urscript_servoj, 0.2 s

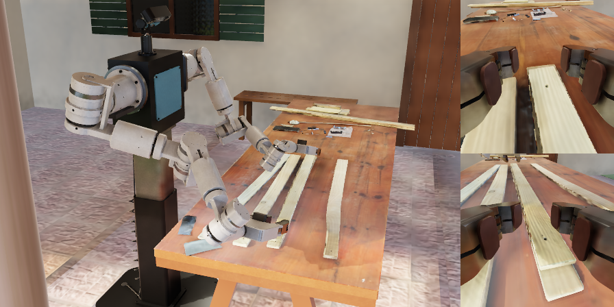R joints 163 -107 17 -62 148 -111 49, 560 -129 46, 19 92 -34, 98 -21 -4, 57. L joints -110 -83 144 -73 37 123 -117, 516 679 43, 11 93 -35, 99 -13 -4, 80. Camera 945 -1676 888, -32 88 -34, 94 34 0
servoj([2.8405, -1.8711, 0.3007, -1.0803, 2.5852, -1.9312, 0.8612]) # right
rq_move(112) # right
servoj([-1.9272, -1.4549, 2.5175, -1.2676, 0.6415, 2.1551, -2.0466]) # left
rq_move(55) # left

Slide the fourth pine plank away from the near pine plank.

servoj([2.8085, -1.7234, 0.2443, -0.9158, 2.5609, -2.0134, 0.8467]) # right
rq_move(127) # right
servoj([-1.9355, -1.4556, 2.4422, -1.2324, 0.6434, 2.1606, -2.0501]) # left
rq_move(46) # left
